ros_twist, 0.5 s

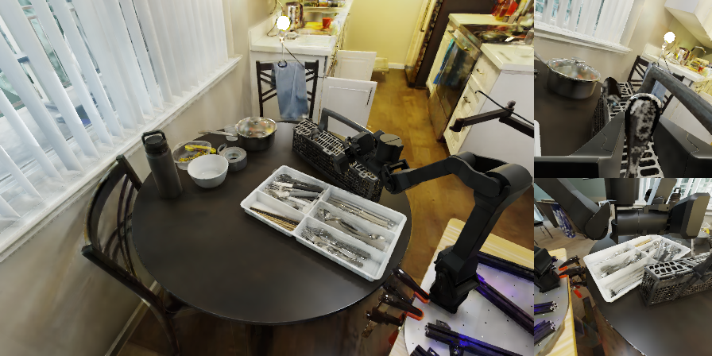R 436 -210 229, 90 -44 -3, -41 -85 34, 16. Camera 124 561 733, 51 -58 -64, -76 -65 -2

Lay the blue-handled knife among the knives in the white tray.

twist: {linear: {x: -0.009, y: 0.032, z: 0.071}, angular: {x: -0.01, y: 0.04, z: 0.15}}
gripper: {position: 0.000}
